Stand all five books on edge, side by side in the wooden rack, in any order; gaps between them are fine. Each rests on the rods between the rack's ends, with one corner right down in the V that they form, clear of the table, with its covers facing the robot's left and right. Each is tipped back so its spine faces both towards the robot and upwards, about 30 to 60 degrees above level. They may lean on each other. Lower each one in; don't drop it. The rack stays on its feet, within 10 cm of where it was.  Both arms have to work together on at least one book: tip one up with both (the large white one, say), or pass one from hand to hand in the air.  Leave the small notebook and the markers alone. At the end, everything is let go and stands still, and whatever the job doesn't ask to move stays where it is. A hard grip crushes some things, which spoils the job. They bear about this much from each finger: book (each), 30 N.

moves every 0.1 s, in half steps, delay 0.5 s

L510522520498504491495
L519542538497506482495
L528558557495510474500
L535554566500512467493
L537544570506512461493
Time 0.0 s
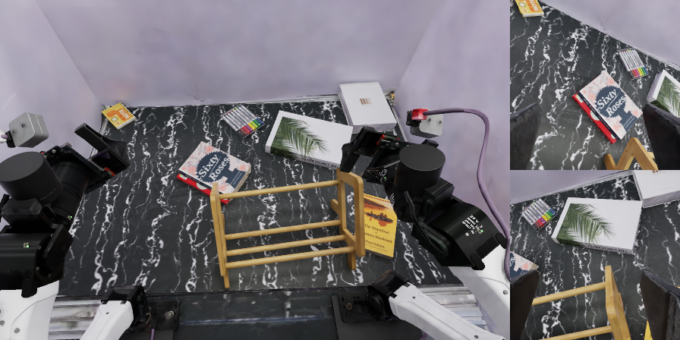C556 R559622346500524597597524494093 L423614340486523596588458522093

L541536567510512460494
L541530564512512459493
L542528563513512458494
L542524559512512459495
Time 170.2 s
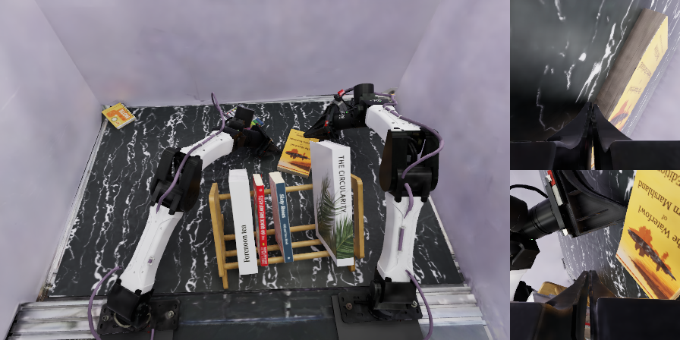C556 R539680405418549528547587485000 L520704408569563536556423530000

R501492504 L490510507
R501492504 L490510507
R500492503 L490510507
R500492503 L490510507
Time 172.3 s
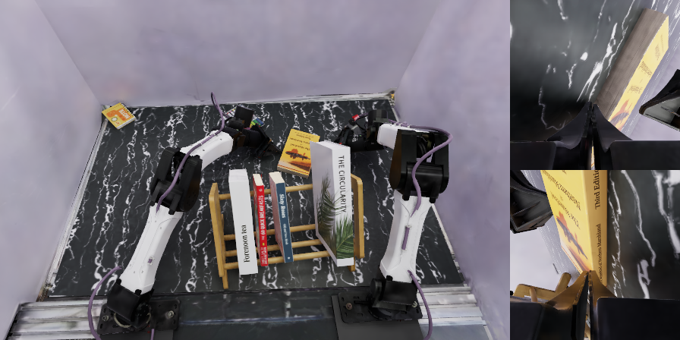C556 R553699397421554531548584477000 L520704408569564535556423531000

R468526497497496502500 L500524500501496504500
R464524495495496504500 L503524500501496504500
R467526492494496502500 L504524499500496503500
R470526493492498503500 L506524498
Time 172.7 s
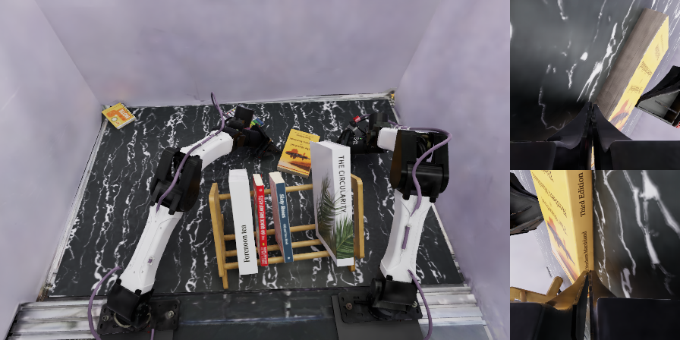C556 R554702399422553533549585480000 L520704408569564535556423531000

R473528490491498502500 L506524498501496504500
R473528490491498502500 L509524498500496503500
R471528492491496502500 L510524497500496503500
R465528494493496500500 L512524496500496503500
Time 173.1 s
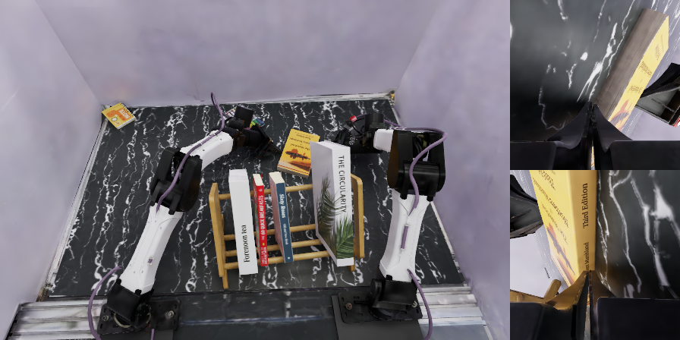C556 R551702400421552534549586483000 L520704408569564535556423531000

R467528492493496500500 L512524496501496504500
R468528491493496500500 L512524496501496504500
R468528491496494501500 L512524496500496503500
R468526491496494501500 L510524497500496503500
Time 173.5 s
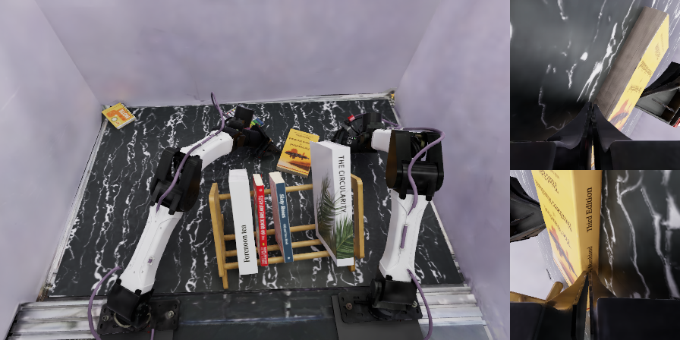C556 R550702401421551534548586482000 L520704408569564535556423531000

R468526491496494501500 L510524497501496504500
R468526491496494501500 L512524496501496504500
R468524491497494500500 L514524495
R472520489497494500500 L512524496
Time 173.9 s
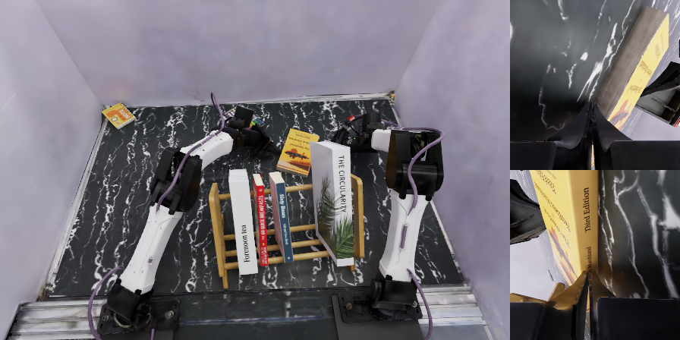C556 R550702401421552534548586480000 L520704408569564535556423531000

R474512489498494501500 L512524496
R479510488497494502500 L515524494
R483510488496494501500 L518524491
R485510486496494501500 L519524488
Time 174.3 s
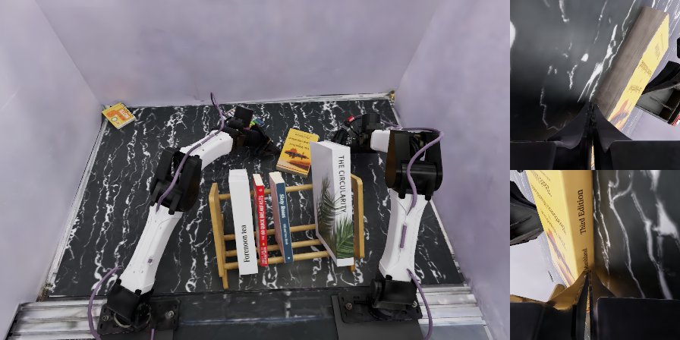C556 R549704401422552534548585480000 L520704408568564536556423531000

R485510486496494501500 L519524488
R485510486494494502500 L520524487
R485510486494494502500 L519524488
R485510486494496502500 L520524487
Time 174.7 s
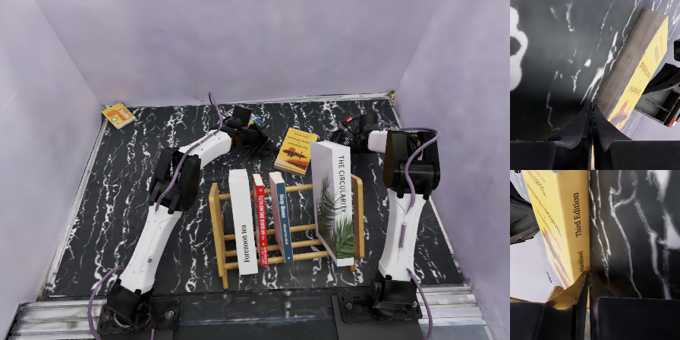C556 R548704401422552534548585481000 L518704409568564537556423531000

R485510486494496502500 L520524487
R485510486494494502500 L520524487
R485510486496494501500 L520524487
R485510486496494501500 L520524487
R481492492494494502500 L520524487
R479476498494494502500 L519524488
R476468498495494504500 L520524487
R476460498498494507500 L520524487
R476452501501494512514 L522524486
R477444502505494516507 L525526484
R471436504508494524514 L525526484
R469436506512494529507 L532524479
R465430506518494537520 L532524479
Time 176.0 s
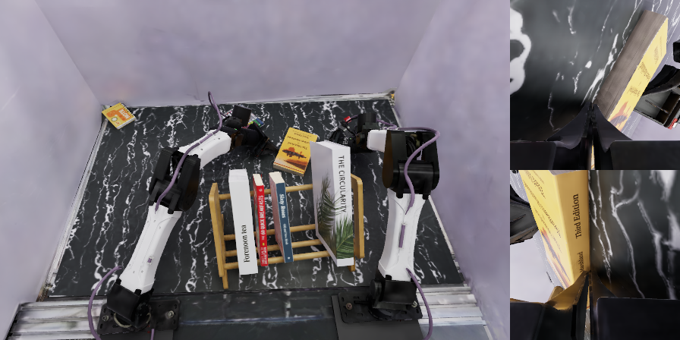C556 R547704401422554533549584479000 L518704410567564538555423531000

R462426506521492542515 L535526474
R459418506521490542513 L540524470
R460416507520490537500 L545524466496506501500
R462414506521488532500 L548526464496506501500
